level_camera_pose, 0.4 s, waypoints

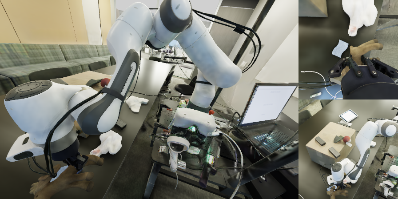R -227 463 177, 0 100 1, 97 0 -26, 38. Camera 595, 8 53 85, 99 -15 0
R443616294500600501597500474038

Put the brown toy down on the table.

R440638287500600500596500473000
